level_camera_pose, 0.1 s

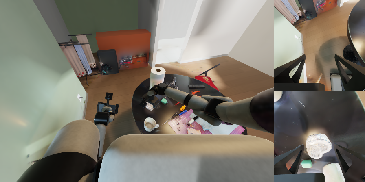R 103 624 454, 1 100 -1, -74 1 67, 89. L -206 563 396, -14 64 76, 98 21 -1, 89. Base. Camera 668, 0 72 70, 100 1 0
R526656363501600499426501567089 L448641349486564576598521499089 B500500500

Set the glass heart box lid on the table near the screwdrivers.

R526657363501600499426501567087 L448641349487564576598521499089
